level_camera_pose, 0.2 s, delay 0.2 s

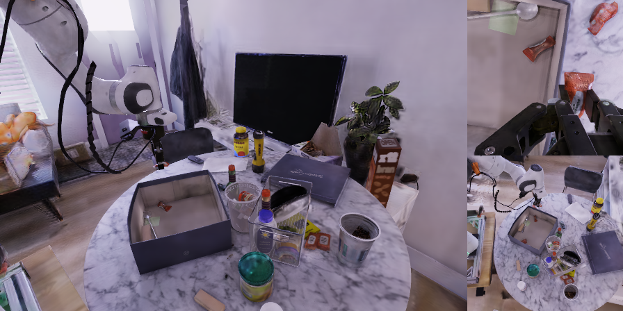R -291 402 745, -1 100 1, -42 -1 91, 22. Camera 571, -2 45 89, 100 4 0
R427600436499600501458499591022

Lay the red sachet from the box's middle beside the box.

R424613454500600500458500591000
